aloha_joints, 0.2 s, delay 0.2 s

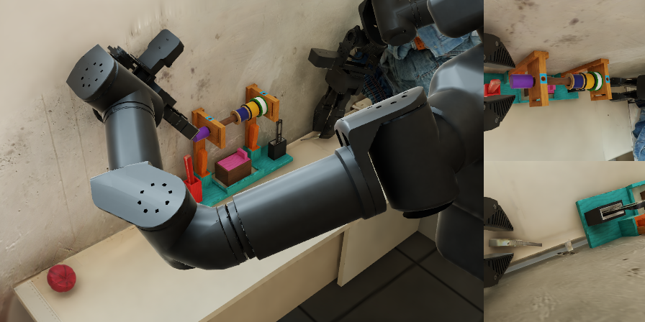R joints -90 -50 112 -90 -55 35 34, 515 -204 19, 10 33 -94, 95 -31 0, 30. L joints -59 59 -47 -95 19 24 -76, 513 209 217, 14 -61 -78, -99 -1 -17, 35. Camera -318 775 904, 60 -51 -61, -65 -76 0
[-1.034, 1.034, -0.829, -1.650, 0.324, 0.416, -1.332, 0.32, -1.563, -0.876, 1.952, -1.564, -0.952, 0.615, 0.601, 0.27]

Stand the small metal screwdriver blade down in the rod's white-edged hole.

[-1.034, 1.034, -0.829, -1.650, 0.324, 0.416, -1.332, 0.33, -1.555, -0.874, 1.949, -1.560, -0.957, 0.608, 0.591, 0.00]
